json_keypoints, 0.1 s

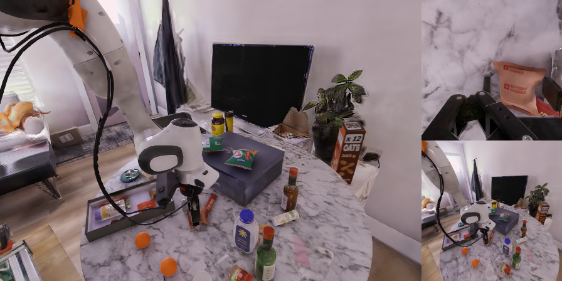R 474 -39 34, -3 0 -100, 62 79 -2, 63. Camera 150 -427 588, 66 59 -47, 64 -76 -6
{"arm": {"points": [477.7, -39.1, 153.7, 448.5, -71.4, 34.3, 499.9, -5.9, 33.1]}}

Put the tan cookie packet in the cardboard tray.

{"arm": {"points": [484.2, -41.6, 143.4, 458.7, -74.6, 23.4, 509.0, -8.0, 23.4]}}
